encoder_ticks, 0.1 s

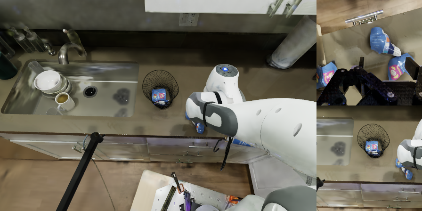R joints 61 -5 -45 -146 -5 140 21, 420 126 57, -5 -1 -100, 0 100 -1, 76. Camera 41 236 813, 45 14 -88, 29 -96 0
2740,1993,1541,387,1994,3641,2291,76

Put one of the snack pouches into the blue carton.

2737,1982,1548,384,1997,3625,2299,76
